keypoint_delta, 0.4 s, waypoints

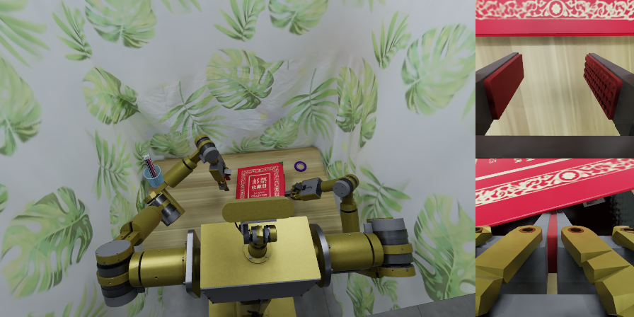R 211 1190 606, -64 74 23, 34 0 94, 0. L -84 1164 655, 23 97 -2, -7 0 -100, 54. Camera 1306, -2 82 57, 100 3 0

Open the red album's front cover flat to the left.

R461449508498500492496500493 L472463517551483521547482478
